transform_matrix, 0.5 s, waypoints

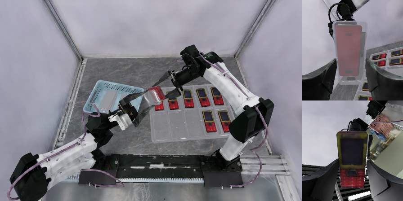R 237 4 325, -26 86 -43, -68 -48 -56, 55. L 193 50 329, 29 -87 40, -67 -48 -56, 60. Camera -111 18 857, 50 3 -87, 1 -100 -3
right matrix: 0.691 -0.675 -0.258 0.237 -0.147 -0.481 0.864 0.004 -0.708 -0.559 -0.432 0.325; gripper: 0.055
left matrix: -0.684 -0.670 0.289 0.193 0.104 -0.482 -0.870 0.050 0.722 -0.565 0.400 0.329; gripper: 0.060

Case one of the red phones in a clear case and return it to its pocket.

right matrix: 0.678 -0.685 -0.268 0.235 -0.137 -0.476 0.869 0.003 -0.722 -0.552 -0.416 0.329; gripper: 0.040
left matrix: -0.689 -0.665 0.288 0.193 0.107 -0.486 -0.867 0.050 0.717 -0.567 0.406 0.331; gripper: 0.044
